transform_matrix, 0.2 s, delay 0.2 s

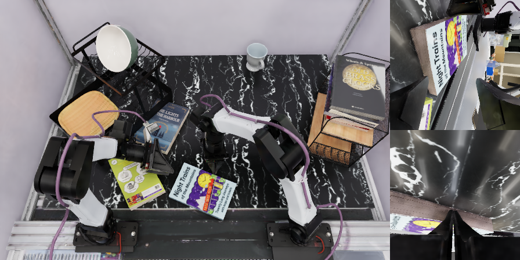R 218 -42 23, -17 2 -98, 11 -99 -4, 0. L 196 115 75, -4 -94 -33, -26 -31 91, 67. Camera -172 10 975, 50 1 -86, 1 -100 -1
right matrix: 0.978 0.115 -0.175 0.218 0.121 -0.992 0.024 -0.042 -0.170 -0.045 -0.984 0.023; gripper: 0.000
left matrix: 0.965 -0.261 -0.041 0.196 -0.124 -0.311 -0.942 0.115 0.233 0.914 -0.332 0.075; gripper: 0.067

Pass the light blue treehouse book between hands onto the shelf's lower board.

right matrix: 0.981 0.117 -0.155 0.232 0.123 -0.992 0.028 -0.042 -0.151 -0.047 -0.987 0.058
left matrix: 0.960 -0.278 -0.043 0.200 -0.129 -0.300 -0.945 0.114 0.250 0.912 -0.324 0.078
